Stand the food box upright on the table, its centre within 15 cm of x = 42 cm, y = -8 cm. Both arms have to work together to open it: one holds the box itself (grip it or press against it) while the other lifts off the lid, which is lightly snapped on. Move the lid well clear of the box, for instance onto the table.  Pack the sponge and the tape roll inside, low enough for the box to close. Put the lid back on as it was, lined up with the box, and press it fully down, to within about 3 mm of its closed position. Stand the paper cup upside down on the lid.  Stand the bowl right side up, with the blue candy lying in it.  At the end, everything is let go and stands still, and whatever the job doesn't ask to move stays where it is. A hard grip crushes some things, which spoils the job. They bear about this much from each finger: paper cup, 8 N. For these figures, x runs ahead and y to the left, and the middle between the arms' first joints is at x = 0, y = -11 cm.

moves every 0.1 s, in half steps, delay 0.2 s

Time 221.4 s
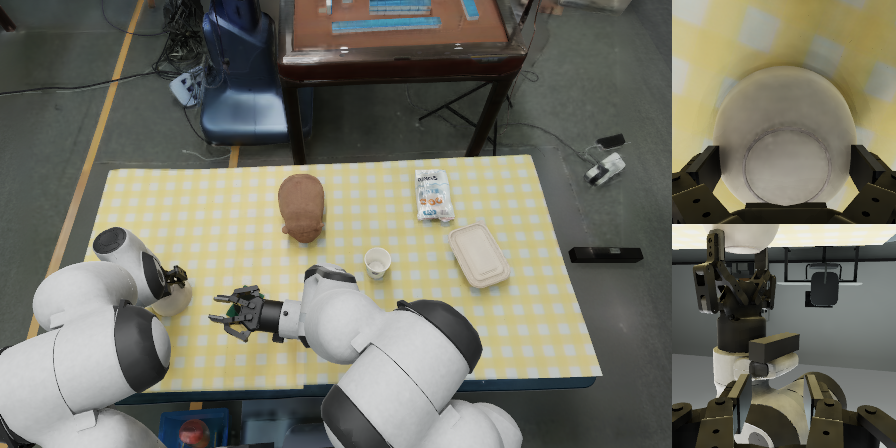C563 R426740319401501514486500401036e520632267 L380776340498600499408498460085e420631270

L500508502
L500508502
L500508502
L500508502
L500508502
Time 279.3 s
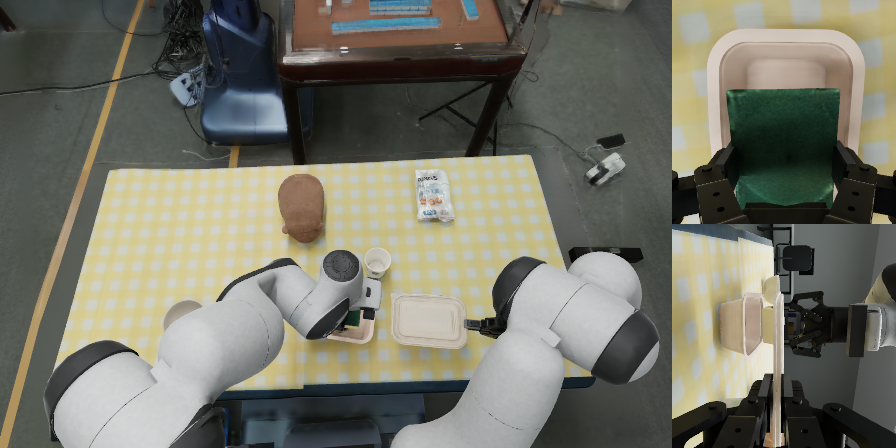C563 R579752312401507513493400501006e584648290 L503762322501600500486500401058e444625254

L486488499
L486490497
L488490495
L495490494
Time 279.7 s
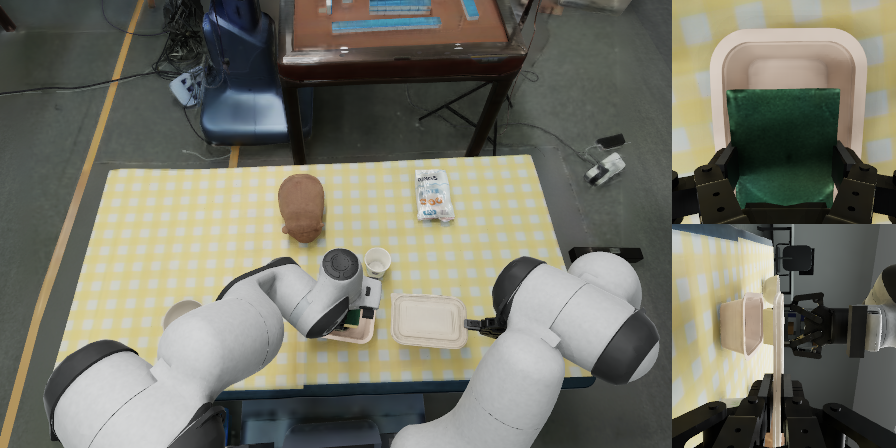C563 R579752312401507513493400501006e584648290 L502762323501600500484500401058e444625254

L499492492
L501496492
L499500494
L498502496
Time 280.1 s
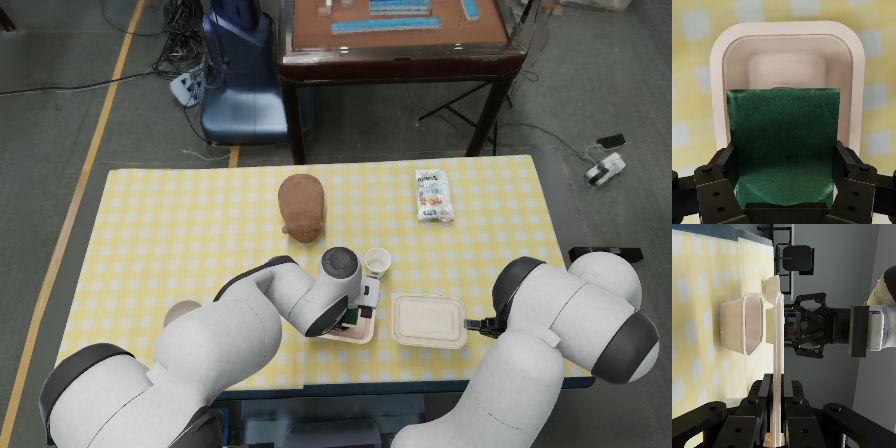C563 R579752312401507513493400501006e584648290 L502761323500600500483500401058e443624253

L496504496
L496504496
L498502496
hold
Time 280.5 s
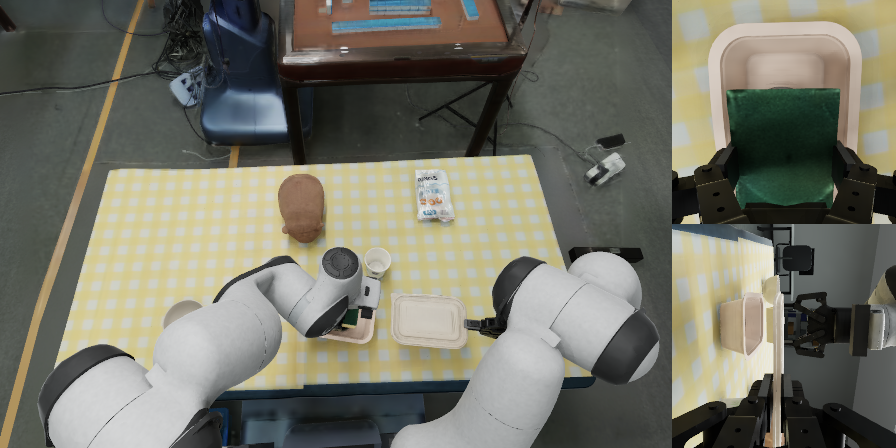C563 R579752312401507513493400501006e584648290 L501761322500600500483500401058e443624253

hold
L504498500
L504498500
hold
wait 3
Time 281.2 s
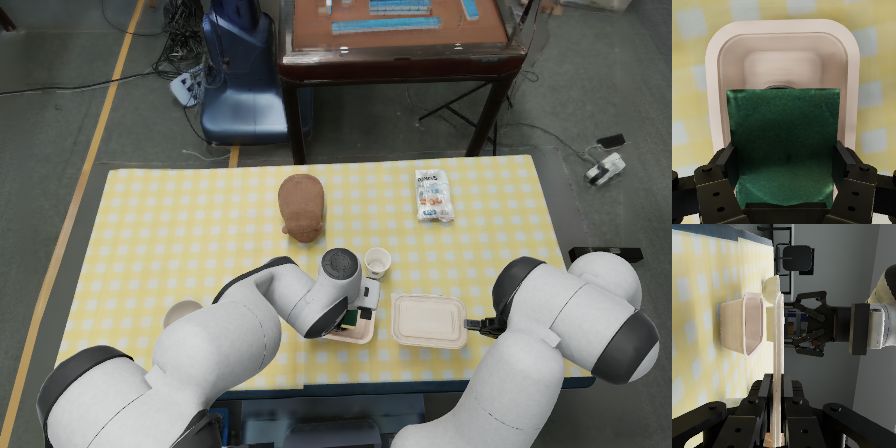C563 R579752312401507513493400501006e584648290 L501761322500600500483500401058e443624253

L506520503
L508538505500498500500
L510556505
L509570507
